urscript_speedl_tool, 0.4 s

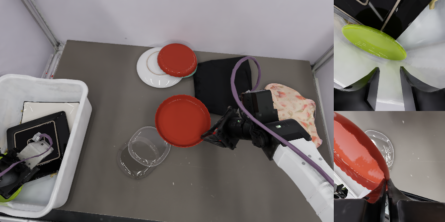R 122 620 200, -47 81 34, 66 58 -48, 3. L -446 642 73, -27 94 22, 72 35 -60, 36. Camera 770, 0 91 41, 100 -1 0

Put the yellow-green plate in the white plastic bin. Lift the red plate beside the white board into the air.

speedl(in_tool([-0.041, -0.109, 0.030, -0.01, -0.10, -0.14]), a=5) # right
rq_move(255) # right
speedl(in_tool([0.000, -0.001, -0.003, 0.02, 0.00, 0.00]), a=5) # left
rq_move(151) # left
